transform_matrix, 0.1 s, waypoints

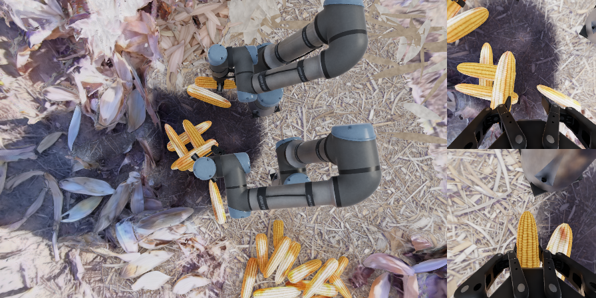R 175 -343 32, -2 13 -99, 34 93 11, 46. L 354 26 170, 4 -1 -100, -44 90 -3, 74. Camera 282 29 1469, -2 -5 -100, -96 27 1
right matrix: -0.941 0.339 -0.021 0.175 0.334 0.934 0.126 -0.343 0.062 0.112 -0.992 0.032; gripper: 0.046
left matrix: -0.897 -0.440 0.044 0.354 -0.441 0.898 -0.006 0.026 -0.037 -0.025 -0.999 0.170; gripper: 0.074

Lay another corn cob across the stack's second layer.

right matrix: -0.939 0.344 -0.021 0.191 0.339 0.932 0.126 -0.326 0.063 0.111 -0.992 0.092; gripper: 0.006
left matrix: -0.595 -0.791 0.143 0.340 -0.800 0.600 -0.010 0.124 -0.078 -0.121 -0.990 0.150
